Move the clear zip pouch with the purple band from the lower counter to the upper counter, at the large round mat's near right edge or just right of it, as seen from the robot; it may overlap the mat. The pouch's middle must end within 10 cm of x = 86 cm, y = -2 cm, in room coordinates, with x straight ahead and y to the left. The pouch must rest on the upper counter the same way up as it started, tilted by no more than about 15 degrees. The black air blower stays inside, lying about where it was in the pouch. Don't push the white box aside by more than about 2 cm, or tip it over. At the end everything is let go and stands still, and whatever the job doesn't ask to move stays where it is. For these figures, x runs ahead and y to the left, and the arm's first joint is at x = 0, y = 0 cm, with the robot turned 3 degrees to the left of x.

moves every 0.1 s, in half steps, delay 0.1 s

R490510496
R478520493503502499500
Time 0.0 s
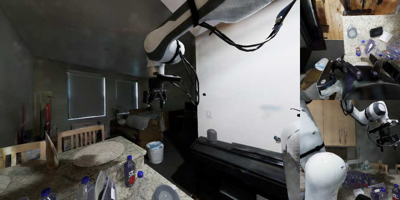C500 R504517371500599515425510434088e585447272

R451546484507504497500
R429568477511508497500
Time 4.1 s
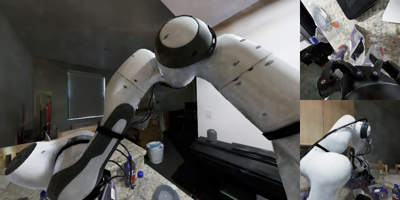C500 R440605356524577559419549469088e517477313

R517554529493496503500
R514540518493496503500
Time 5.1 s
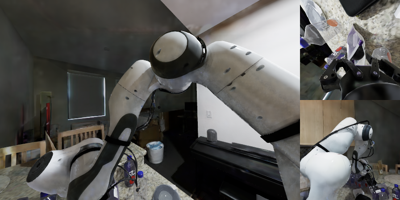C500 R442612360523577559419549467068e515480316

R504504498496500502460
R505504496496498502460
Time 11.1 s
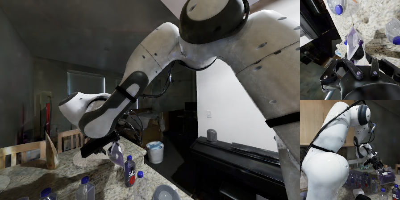C500 R441567383519579558417544467068e532464312

R444474647498498492490
R447482646498498492490
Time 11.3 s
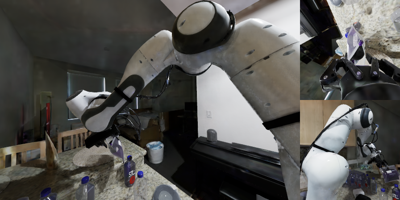C500 R437564394519579559417545467068e529468316

R457500650497500493490
R467512651497500493490
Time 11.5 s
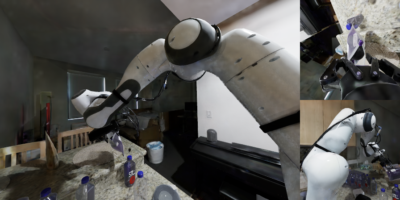C500 R434562405519578559417545467068e526473321

R482536647497500493490
R493554640494500494490
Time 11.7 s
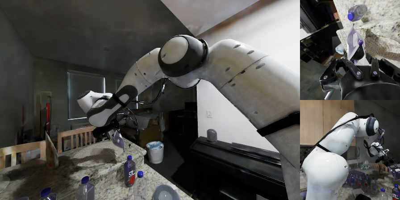C500 R433563417520578559417546468068e523480325

R498566617494498494490
R497570599496498495490
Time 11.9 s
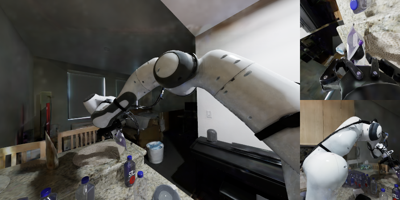C500 R434568427522578559417547468068e521486330

R491564575
R486558557
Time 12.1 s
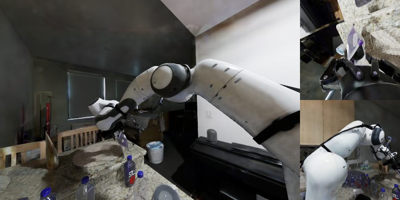C500 R435574433523578558417547469068e519493333

R484544537498494499490
R486532527498494499490
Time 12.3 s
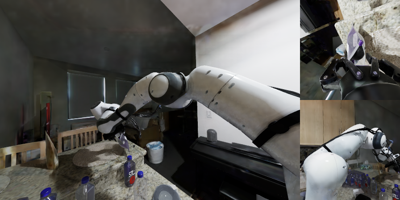C500 R435578437523578558417547469068e518497335

R489516514498494499490
R490506508498494499490
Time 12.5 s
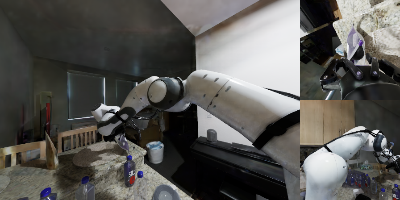C500 R434580438522578558417547469068e517500335

R492500505498494499490
R493498503499494497490
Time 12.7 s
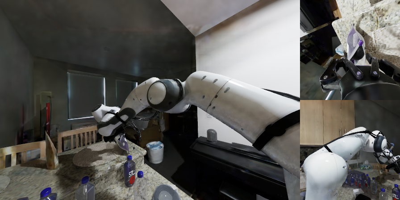C500 R434580438522578558417546469068e517501336

R494498501498494496490
R494500501498494496490
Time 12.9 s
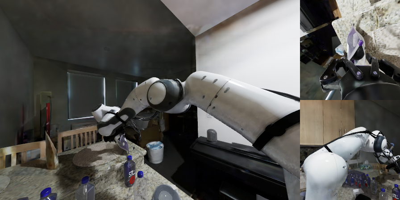C500 R434580439522578558417547468068e517501336

R496500500
hold
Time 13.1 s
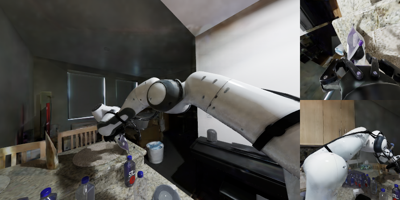C500 R434580439521579558418547467068e517501336

R498506499
R498512499
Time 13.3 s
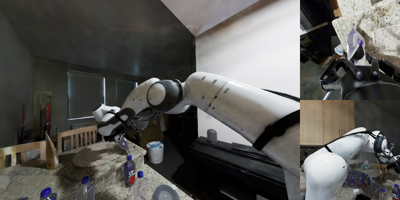C500 R434580439521579558418547466068e517501336

R498514499
R498518499
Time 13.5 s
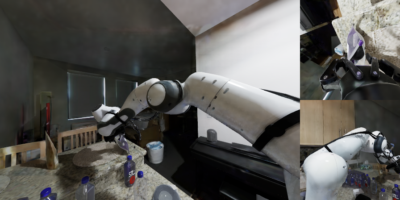C500 R434581439521579558419547466068e517502336

R498518499
R499520497
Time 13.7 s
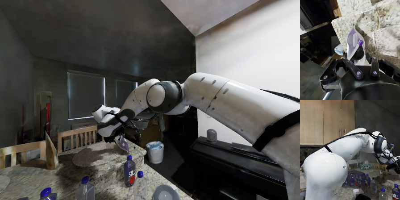C500 R434582439521579558419547466068e517502336

R498524496
R500500500
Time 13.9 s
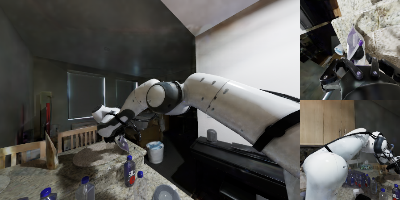C500 R434582439521578558419548466068e516502336

hold
hold
